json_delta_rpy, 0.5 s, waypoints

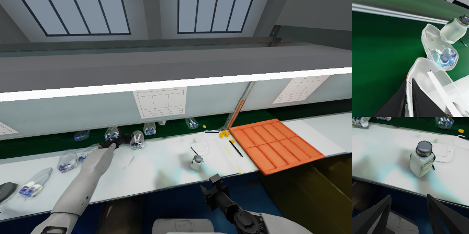R 295 -96 136, 71 32 -62, 41 -91 0, 59. L 654 414 44, 78 -33 -53, -17 -93 33, 8. Base. Camera 158 60 740, 71 0 -70, 0 -100 0

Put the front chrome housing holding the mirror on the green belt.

{"right": {"position": {"x": -0.7, "y": 0.1, "z": -0.5}, "rotation": {"roll": -0.2, "pitch": -0.2, "yaw": -0.2}}, "left": {"position": {"x": 59.0, "y": 40.8, "z": -5.8}, "grip": 0.00}}
